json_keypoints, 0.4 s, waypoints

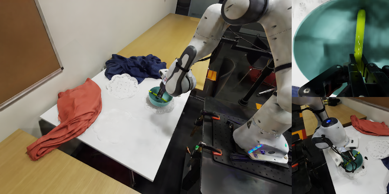R 496 -251 43, 30 -11 -95, 0 99 -11, 12. Camera 401 503 739, 17 -71 -69, -95 -30 8
{"arm": {"points": [460.5, -237.5, 156.8, 496.4, -266.9, 44.9, 496.5, -234.8, 41.2]}}

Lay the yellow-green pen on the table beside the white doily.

{"arm": {"points": [485.7, -245.6, 230.3, 495.5, -255.2, 110.7, 495.4, -235.2, 110.8]}}
